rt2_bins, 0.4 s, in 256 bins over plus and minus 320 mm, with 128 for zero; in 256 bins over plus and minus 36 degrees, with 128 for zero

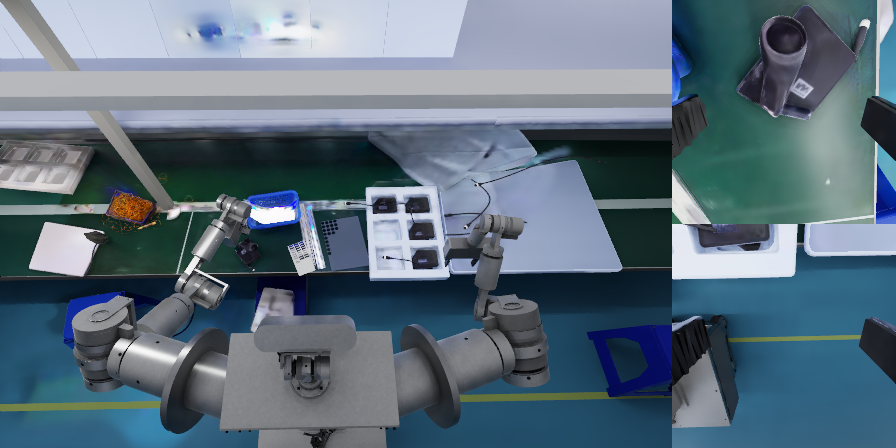R 406 -543 255, -4 -3 -100, -1 -100 3, 96. L 591 351 115, -1 -2 -100, -97 24 1, 96. Camera -142 -40 1563, 49 -2 -87, -1 -100 1

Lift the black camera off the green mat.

0 128 128 128 128 128 128 0 132 124 123 131 126 89 0
